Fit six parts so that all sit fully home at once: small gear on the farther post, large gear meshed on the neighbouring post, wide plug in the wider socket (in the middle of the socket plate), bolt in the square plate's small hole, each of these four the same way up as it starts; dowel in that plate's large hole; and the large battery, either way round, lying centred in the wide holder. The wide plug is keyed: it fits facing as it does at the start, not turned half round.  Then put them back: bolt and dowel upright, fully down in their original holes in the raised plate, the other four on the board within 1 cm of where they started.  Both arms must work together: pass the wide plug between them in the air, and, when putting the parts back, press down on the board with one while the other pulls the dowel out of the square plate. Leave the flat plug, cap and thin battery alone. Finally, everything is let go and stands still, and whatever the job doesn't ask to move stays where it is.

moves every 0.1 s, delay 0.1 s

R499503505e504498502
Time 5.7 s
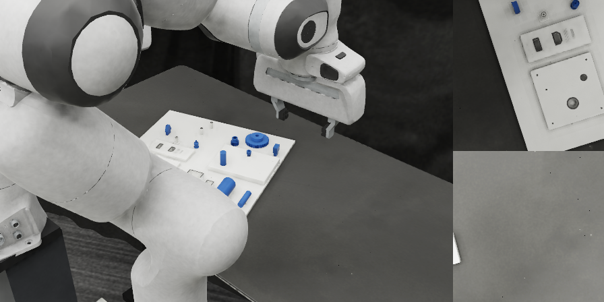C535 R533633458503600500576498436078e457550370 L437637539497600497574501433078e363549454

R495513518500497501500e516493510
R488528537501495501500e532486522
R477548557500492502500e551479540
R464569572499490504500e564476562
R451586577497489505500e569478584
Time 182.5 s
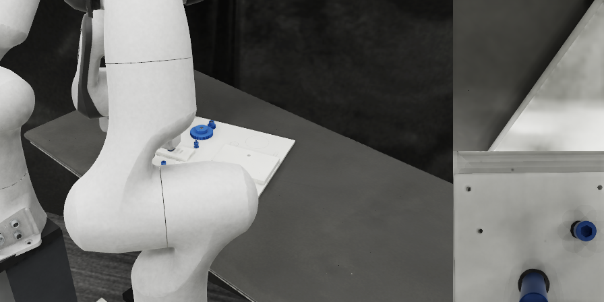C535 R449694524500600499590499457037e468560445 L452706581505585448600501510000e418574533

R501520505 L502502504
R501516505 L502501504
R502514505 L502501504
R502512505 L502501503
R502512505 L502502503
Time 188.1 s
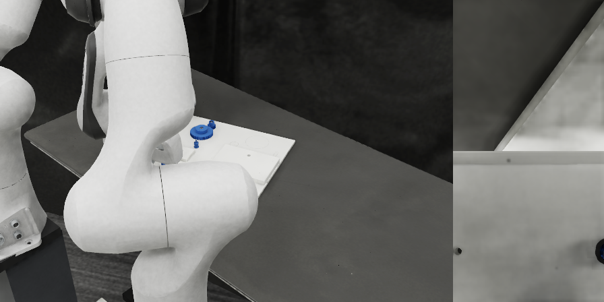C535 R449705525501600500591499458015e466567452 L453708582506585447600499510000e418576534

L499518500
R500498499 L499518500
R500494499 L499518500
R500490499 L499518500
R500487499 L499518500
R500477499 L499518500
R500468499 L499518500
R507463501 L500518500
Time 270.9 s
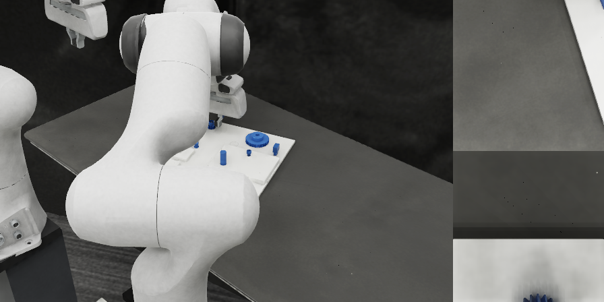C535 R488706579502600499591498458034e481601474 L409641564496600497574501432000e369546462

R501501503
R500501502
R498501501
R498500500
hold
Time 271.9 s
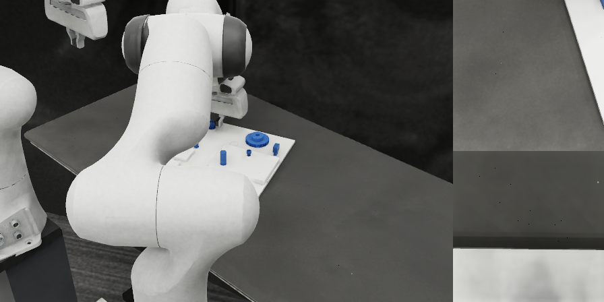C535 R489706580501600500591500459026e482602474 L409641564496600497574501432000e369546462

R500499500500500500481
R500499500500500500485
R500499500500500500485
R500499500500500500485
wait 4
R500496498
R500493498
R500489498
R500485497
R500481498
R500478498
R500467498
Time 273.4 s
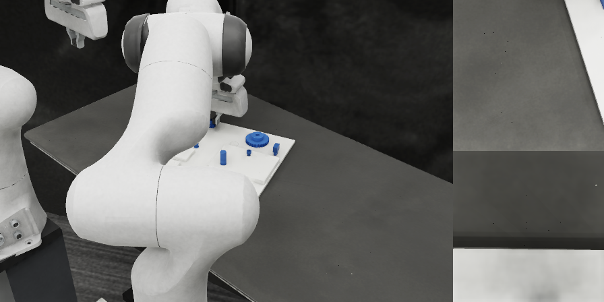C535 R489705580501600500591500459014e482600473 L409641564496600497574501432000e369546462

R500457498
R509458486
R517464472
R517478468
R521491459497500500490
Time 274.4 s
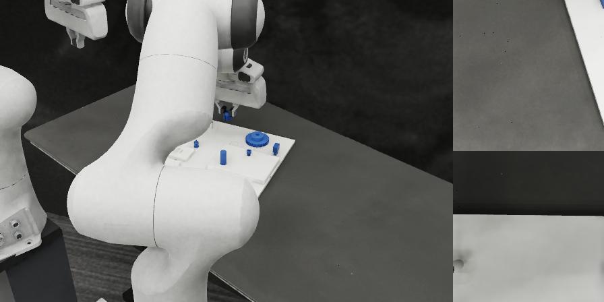C535 R501693569501600501591500459014e487584466 L409641564496600497574501432000e369546462

R510517470
R503513480
R499515487
R499515491
R499516494
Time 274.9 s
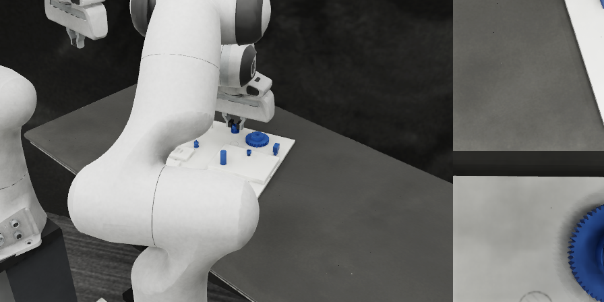C535 R505698561501600500591499459014e489582464 L409641564496600497574501432000e369546462

R499515495
R499515496
R500514496
R500511497
R500510498
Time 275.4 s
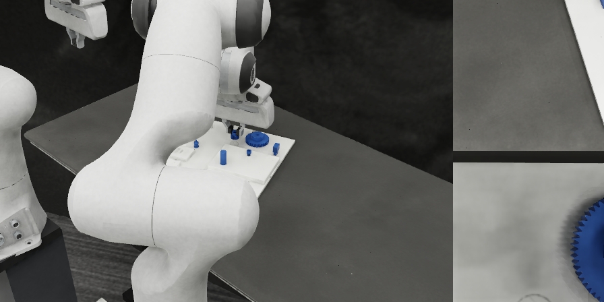C535 R504702560501600500591499459014e489583465 L409641564496600497574501432000e369546462

R500510498
R500511498
R500512499
R500511499
R500508499
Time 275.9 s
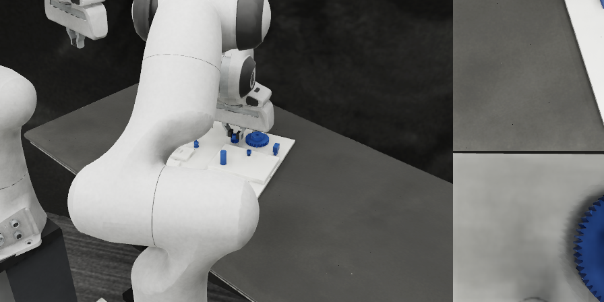C535 R504705560501600500591499459014e489584466 L409641564496600497574501432000e369546462

R500506500
R500504500
R500504500
R500504500
R500503500
R500503500
hold
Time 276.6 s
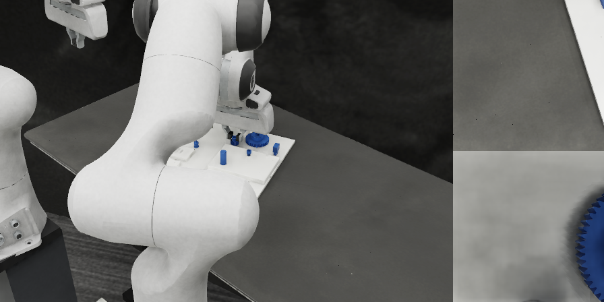C535 R504706560501600500591499459014e489585466 L409641564496600497574501432000e369546462

hold
hold
R500500501500501500521
R500500501500501500521
R500500501500501500520
hold
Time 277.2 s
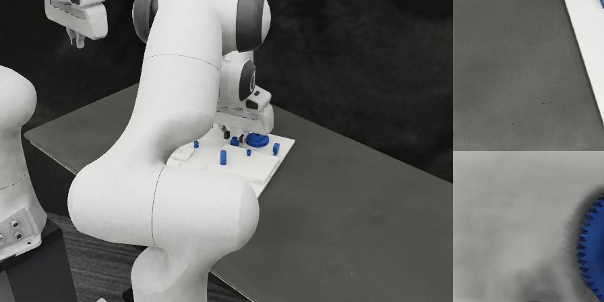C535 R504706560501600500591499459035e489585466 L409641564496600497574501432000e369546462

hold
hold
hold
R500488499
R500477499
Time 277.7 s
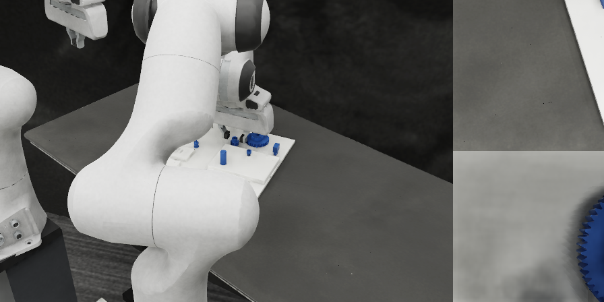C535 R504706560501600500591499459036e488585466 L409641564496600497574501432000e369546462

R498461494
R496448487
R493436476
R490431466
R488429457
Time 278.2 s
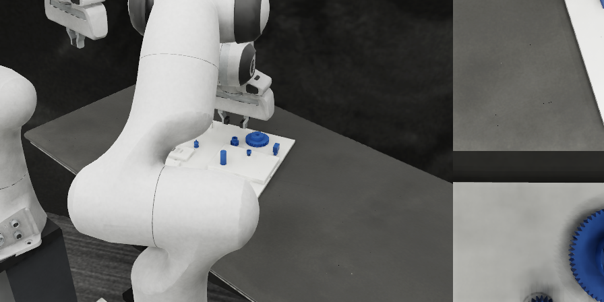C535 R504692561501600502591500459036e487577461 L409641564496600497574501432000e369546462

R487430452
R487431450
R488432449
R488434449
R488435450
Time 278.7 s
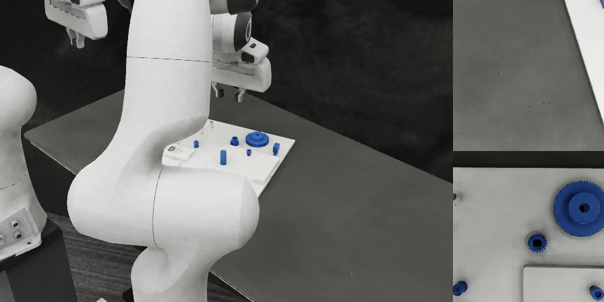C535 R500669552501600502591500459036e485562447 L409641564496600497574501432000e369546462

R488436451
R488436451
R488437452
R489438452
R489439452
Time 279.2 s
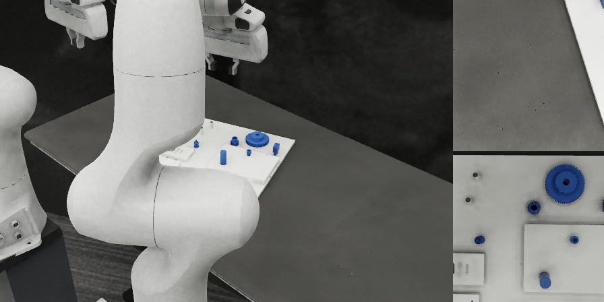C535 R497645540500600501591500459036e482551429 L409641564496600497574501432000e369546462

R490440453
R491451458
R493461463
R495479471
R497493478
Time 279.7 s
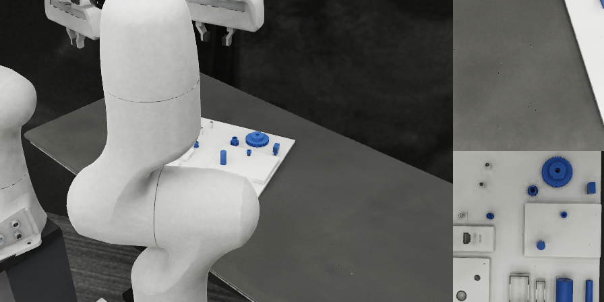C535 R493624530500600502591501459036e480545414 L409641564496600497574501432000e369546462

R499502483
R499505485
R500504486
R500501488
R500498490
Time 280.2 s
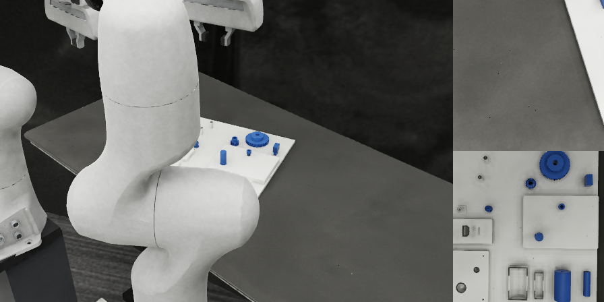C535 R493624527500600500591501459036e479544411 L409641564496600497574501432000e369546462

R501496493
R501497496
R501498499
hold
R502502502
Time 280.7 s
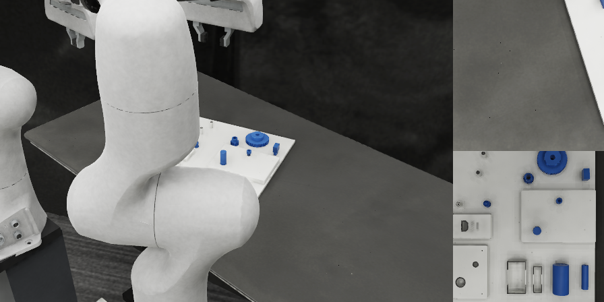C535 R493623525500600501591501458036e479544408 L409641564496600497574501432000e369546462

R502502502
R502502502
R501502503
R501501503
R501501503
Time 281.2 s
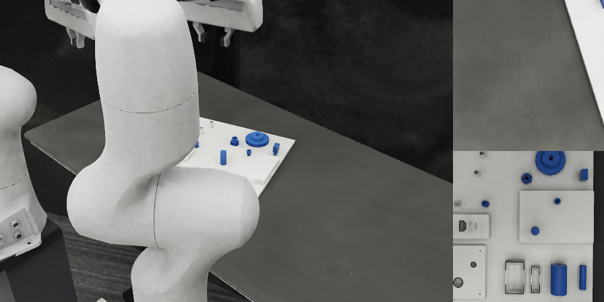C535 R493623525501600500591500458036e479544408 L409641564496600497574501432000e369546462

R501501503
R501501503
R501501503
R501501503
R501500503
R501499503
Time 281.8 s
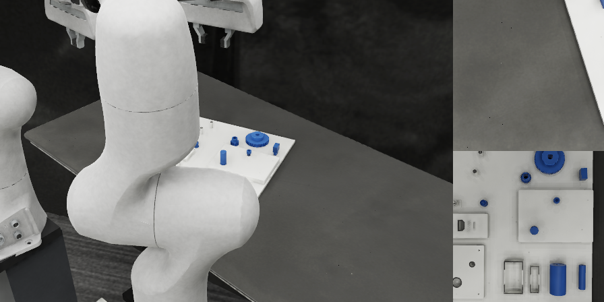C535 R493624525501600500591499458036e479544409 L409641564496600497574501432000e369546462

R500498502
R500499502
hold
hold
hold
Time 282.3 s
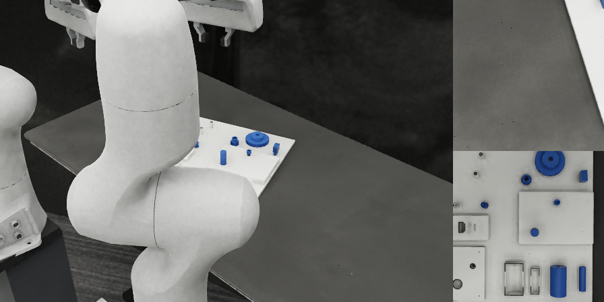C535 R493623525501600500591499458036e479544409 L409641564496600497574501432000e369546462

hold
hold
hold
hold
hold
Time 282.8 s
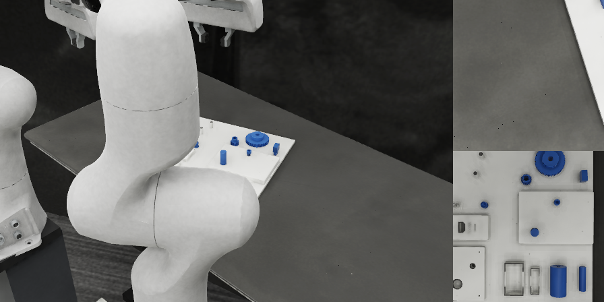C535 R493623525501600500591499458036e479544409 L409641564496600497574501432000e369546462

hold
hold
hold
hold
hold
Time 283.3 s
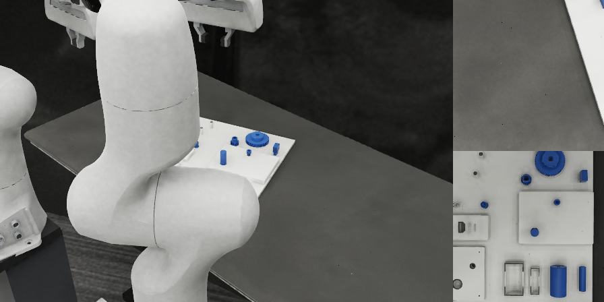C535 R493623525501600500591499458036e479544409 L409641564496600497574501432000e369546462

done
